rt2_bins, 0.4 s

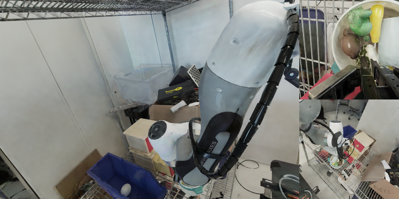R 641 -41 39, 5 -34 -94, -14 93 -34, 10. Camera 349 346 615, 66 -66 -36, -75 -61 -25

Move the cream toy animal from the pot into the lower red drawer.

0 118 129 157 137 130 127 255
